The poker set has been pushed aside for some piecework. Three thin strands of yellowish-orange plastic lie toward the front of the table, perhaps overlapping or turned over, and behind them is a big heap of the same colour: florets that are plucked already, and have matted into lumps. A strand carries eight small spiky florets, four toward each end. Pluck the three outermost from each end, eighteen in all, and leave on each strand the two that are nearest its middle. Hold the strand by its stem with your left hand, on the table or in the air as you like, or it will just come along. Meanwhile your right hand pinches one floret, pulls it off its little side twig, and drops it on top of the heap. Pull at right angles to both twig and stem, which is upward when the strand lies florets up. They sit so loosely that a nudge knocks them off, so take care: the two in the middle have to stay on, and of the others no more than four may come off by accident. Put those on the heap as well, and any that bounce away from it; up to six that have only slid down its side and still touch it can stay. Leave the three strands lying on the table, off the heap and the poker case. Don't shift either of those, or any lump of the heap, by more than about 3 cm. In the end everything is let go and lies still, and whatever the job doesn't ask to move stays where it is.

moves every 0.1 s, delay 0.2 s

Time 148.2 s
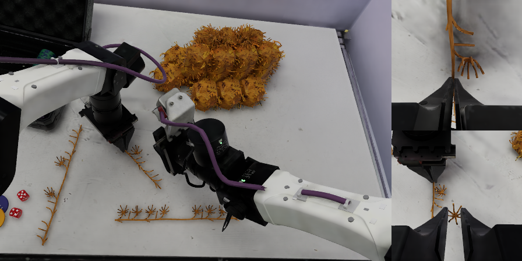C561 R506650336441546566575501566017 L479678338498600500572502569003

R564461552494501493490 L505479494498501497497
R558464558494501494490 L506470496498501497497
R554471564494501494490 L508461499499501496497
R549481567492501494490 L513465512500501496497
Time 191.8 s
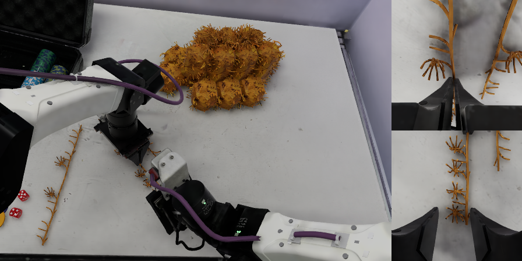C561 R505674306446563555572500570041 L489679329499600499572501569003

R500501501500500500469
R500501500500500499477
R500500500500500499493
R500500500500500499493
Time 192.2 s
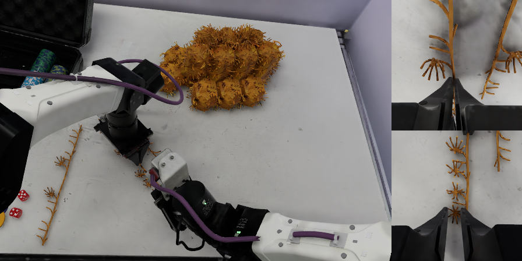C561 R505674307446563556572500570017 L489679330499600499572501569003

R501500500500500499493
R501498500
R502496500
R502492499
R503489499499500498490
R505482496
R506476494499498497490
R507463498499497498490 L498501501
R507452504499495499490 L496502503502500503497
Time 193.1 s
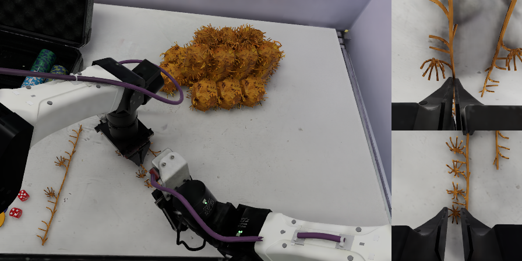C561 R506672306447565555571499570017 L490678329502600497572500569003

R518439525500497500490 L494504502502500504497
R527430544501500502490 L493506502502500504497
R540434560501502501490 L497505499
R545444565500502500490 L500504497
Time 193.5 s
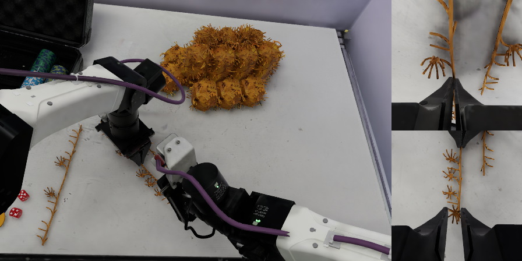C561 R510656313446562556572500570017 L489678329499600499573501569003

R545454567499500499490 L501503497
R542460570499500499490 L503501499
R537467573498499499490 L503500499
R534470576498499499490 L503500499
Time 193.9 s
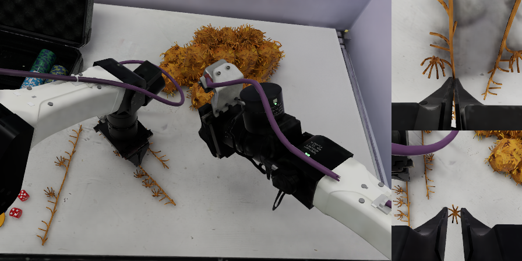C561 R526639339453560564580498560017 L488679329498600499573502569003

R531472578498499500490 L502500499
R530474580499500501490 L502499499
R529482578498501501490
R528490575497501501490
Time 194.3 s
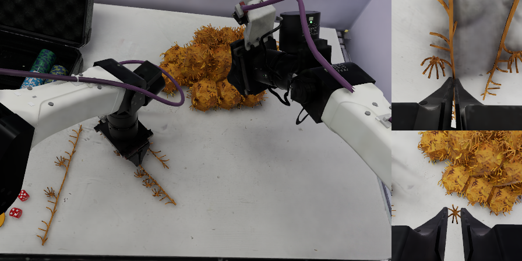C561 R537632364457561566583498556017 L488679329498600499573502569003

R523501563496501501490
R519510553496501501490
R512513530495501501490
R506511517496500501490
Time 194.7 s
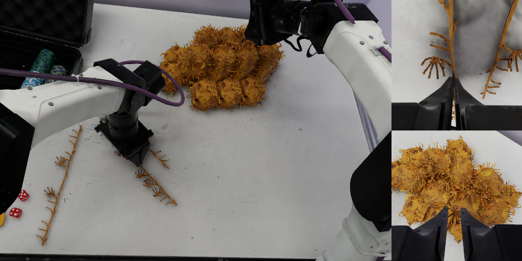C561 R548631393461562568586498551017 L489679329499600499573502569003

R502501503497499502539
R500491498499498502539
R500474493502498502533
R501462489503498502500
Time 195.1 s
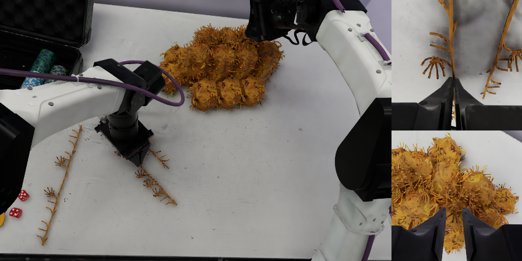C561 R550637397462565566587500550053 L489679329499600499573502569003

R503449481507499503500
R505434473511500503500
R494447458512499504500
R482467445511497505500
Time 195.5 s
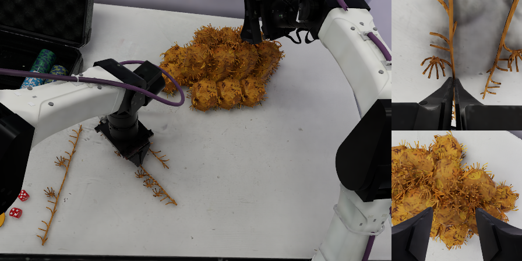C561 R550635395462566565587500550055 L489679329499600499573502569003

R470495434508496505500
R461513432506495505500
R457517431506495505500
R459514431507497506500
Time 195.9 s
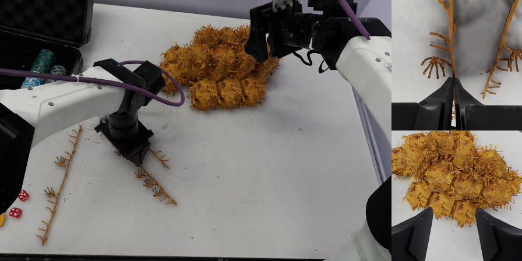C561 R546633374459563566585499553055 L489679329499600499573502569003

R461508434509499506500
R460506436509500507500
R455509440509500507500
R453514442507501508500
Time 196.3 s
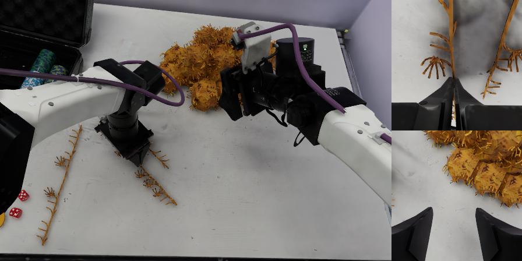C561 R535643351455563563581499559055 L489679329499600499573502569003

R448516443507501508500
R445516445507501509500
R444516450507499510500
R445517455506499511500
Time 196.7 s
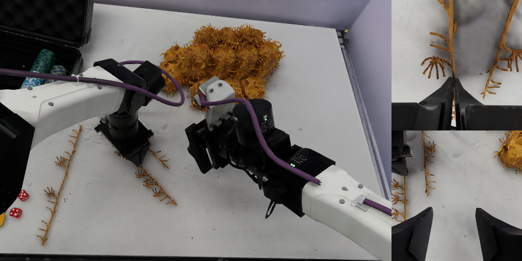C561 R519653328448560561575498566055 L489679329499600499573502569003

R458521470505500509500
R469528480503501507500
R483525496502504506500
R489519506502505506500
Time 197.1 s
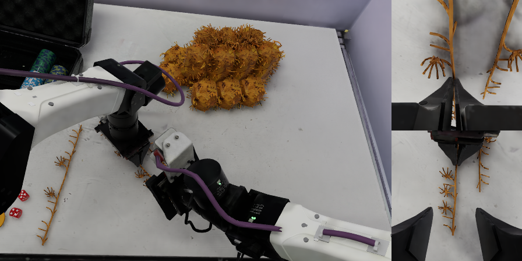C561 R503663311441557557568497573055 L489679329499600499573502569003

R491510509502505506500
R492506507501504505500
R495501505501503505500
R496498503501503504500
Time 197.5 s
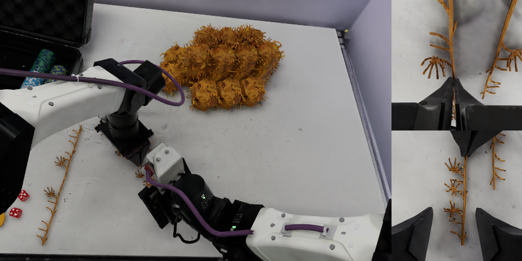C561 R501673311443558558570497572055 L489679329499600499573502569003

R498496502501503504500
R498496502500502504500
R499497501500502503500
R499498501500502503500
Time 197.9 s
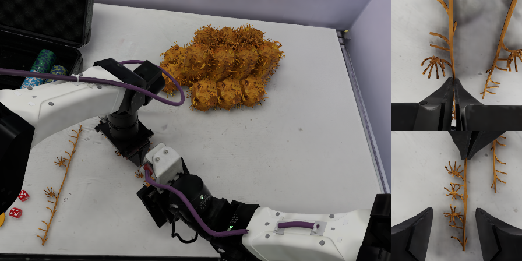C561 R501673312442556559570497571055 L489679329499600499573502569003

hold
hold
hold
hold
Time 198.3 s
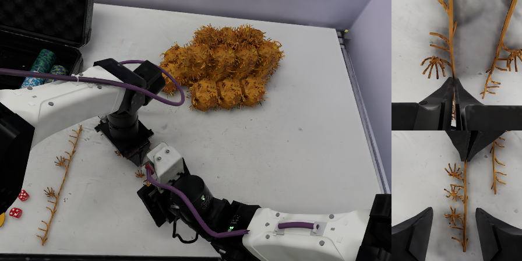C561 R500673312442555560571499570055 L489679329499600499573502569003

hold
hold
hold
R501502498500500499485
R501503496500500499485
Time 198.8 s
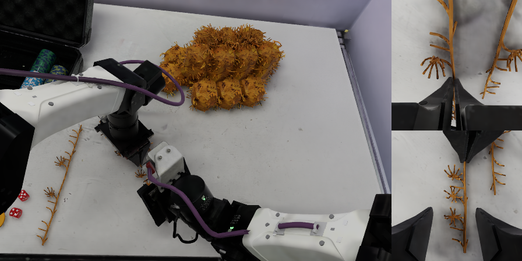C561 R500672312442554560572499570055 L489679329499600499573502569003

R500503496499500499460
R499502497499500500468
R499501498500500500477
R500501499500500500493
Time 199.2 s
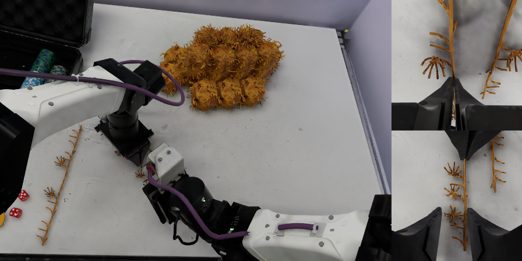C561 R501673312442555560572499570025 L489679329499600499573501569003

R500501499500500500493
R500501499500500500493
R500498499
R501496499499499499490
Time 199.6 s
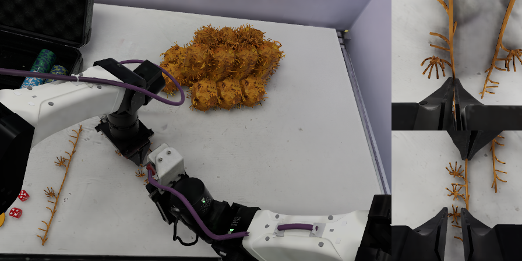C561 R501673312442555561572499569018 L489679329499600499573501569003

R502493498
R502489498499500498490
R504483495499499497490
R505478493498498497490
R507464497498497497490 L497502501
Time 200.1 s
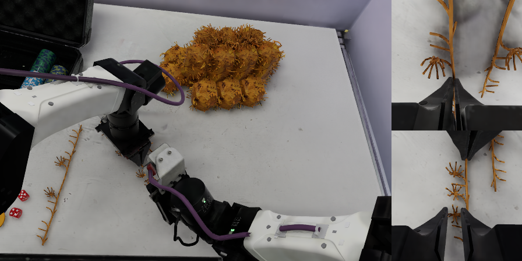C561 R501673311443555560572499569018 L490678329500600498573501569003

R509452502498496498490 L494503502502500503497
R521439522498497499490 L492506504503500505497
R534433540499499499490 L493507503502499504497
R549440557498501497490 L497506500
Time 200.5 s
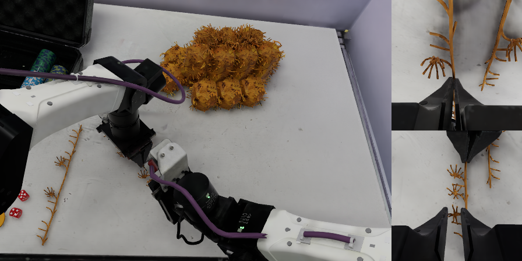C561 R503661312442556559571500570018 L490677328500600498573501569003

R554448561498500496490 L499505498
R553456563497499496490 L501504498
R551460566497498496490 L501502498
R547468570496498496490 L502500499
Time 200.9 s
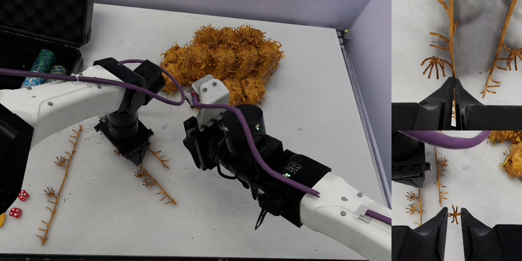C561 R520641335450554568580500560017 L488679329498600499573502569003

R545473572496498496490 L502499499
R543476573496498497490 L502499499
R542476574496499497490 L502499498
R540482575496499498490 L502499499
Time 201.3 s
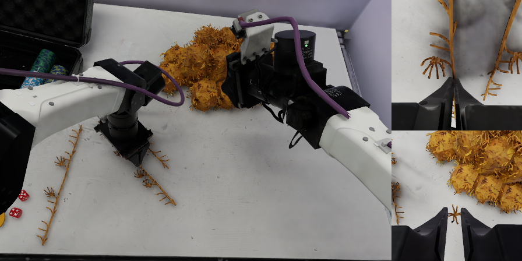C561 R537633362457557570585499553017 L488679329498600499573502569003

R539490573496500498490 L502499499
R534503561495500499490 L502499499
R530512550494500499490 L501499499
R519514529494499499490
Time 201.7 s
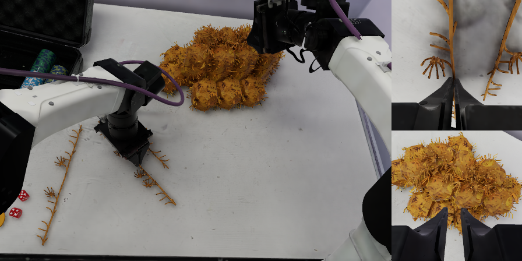C561 R550630389463559572588499547017 L488679329498600499573502569003

R512510516495498500490
R505500501497496500539
R502490496499496501539
R503474492502496501533
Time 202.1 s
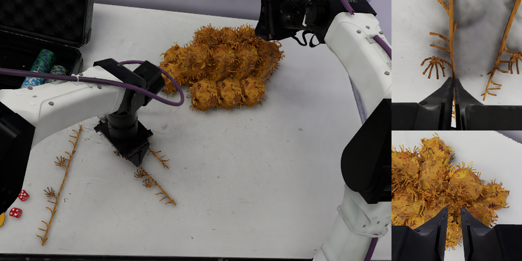C561 R555637398466565568590501544022 L488679329498600499572502569003

R503461488504496501500
R505445481508497501500
R507429474513497502500
R494441458515496503500
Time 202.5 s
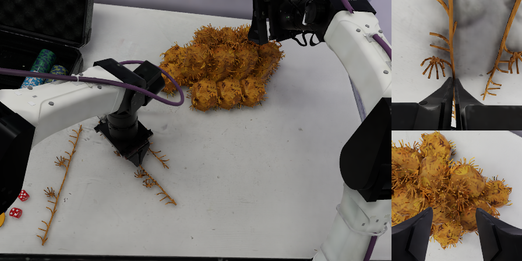C561 R555637396466566567590501545055 L489679329498600499572502569003

R481463445514494504500
R469492433511492505500
R460508432509491505500
R457514429509492506500
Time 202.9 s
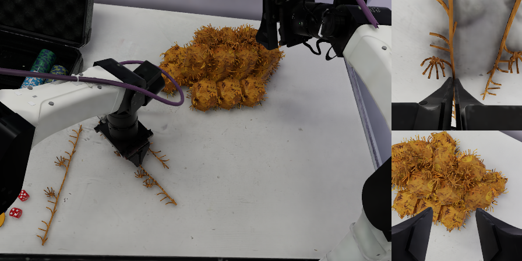C561 R554629381464560571589498546055 L489679329498600498572502569003

R460511428511493507500
R460506431513496507500
R459504435514497508500
R450505442513497508500
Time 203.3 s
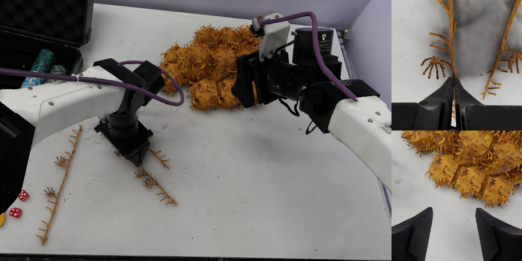C561 R541642354456559568584501554055 L489679329499600498572502569003

R445509446512498509500
R436510451512497510500
R431510454512497511500
R430512461511496511500
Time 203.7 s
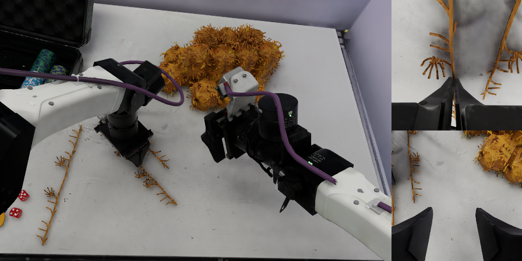C561 R523651331447553567578500562055 L489679329499600498572502569003

R430516468509496511500
R446524480506498509500
R461527488505499507500
R477520501504502507500
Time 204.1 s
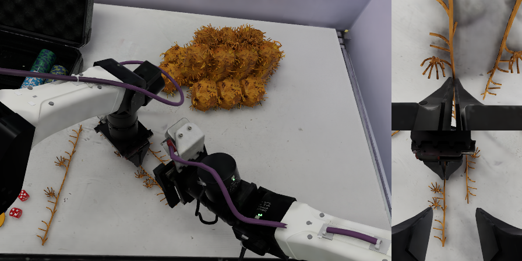C561 R501662315438548562570498571055 L489679329499600498572502569003

R485512510504503506500
R489506511504502506500
R492504508503501504500
R494499506502500504500
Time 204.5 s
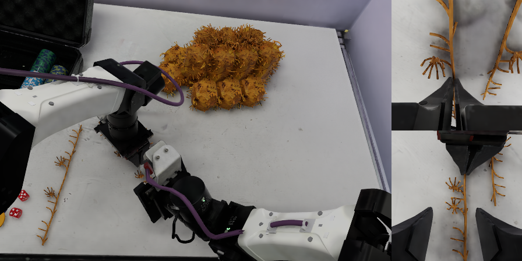C561 R497672315439548563571498570055 L489679329499600498572502569003

R497496505502500503500
R498494504502500503500
R498495503
R499496502
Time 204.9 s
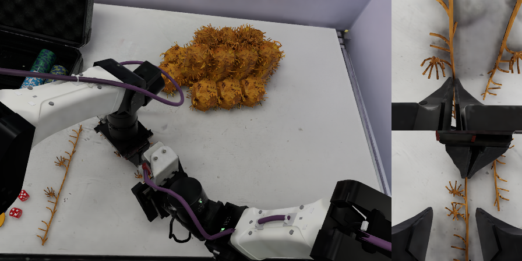C561 R496673316438546564571499570055 L489679329499600498572502569003

R499497502
R500498502
R499498501
hold
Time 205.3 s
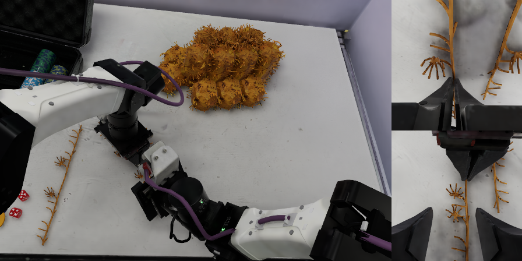C561 R495672316438545564572499570055 L489679329499600498572502569003

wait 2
R500502501
R500505501
R500505501
R501505500
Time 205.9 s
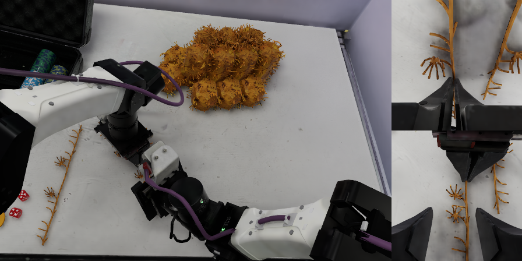C561 R495672316438544564572499570055 L489679329499600498572502569003

R501503500
hold
R501501500500500500485
R501502500499500499485
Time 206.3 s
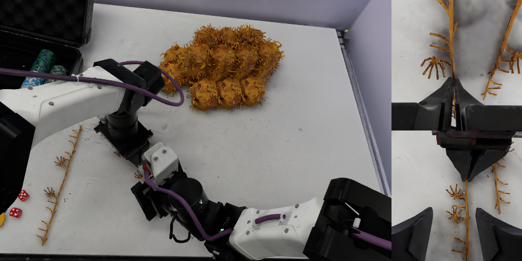C561 R495673316438544564572499570055 L489679329499600498572502569003

R501502500499500499489
R501502500
R501502500
hold
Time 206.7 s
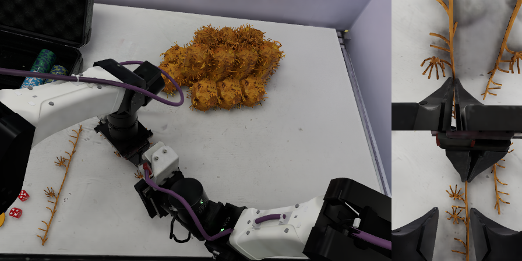C561 R495673316438544565572499570041 L489679329499600498572502569003

R501502500500500499469
R501502500500500499469
R501502500500500499477
R500501500500500499493
R500501500500500499493
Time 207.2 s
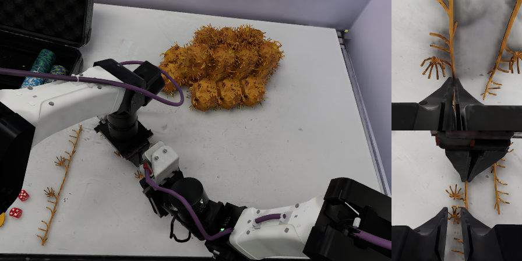C561 R495673316437544565572499570017 L489679329499600498572502569003

R500501500500500499493
R501499499
R501497499
R502494499499500499490
R503490498
R505484495498499498490
R506479493498499497490
R509466494498497498490 L498500502
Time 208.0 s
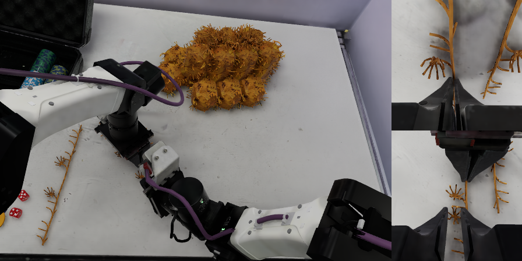C561 R496673316438545564571499570017 L490679328501600497572502569003

R512456497499497498490 L495503505502500503497
R525442509 L492506507503500505497
R536431521501498501490 L487511510503500507497
R548429536501500501490 L488513508502500506497
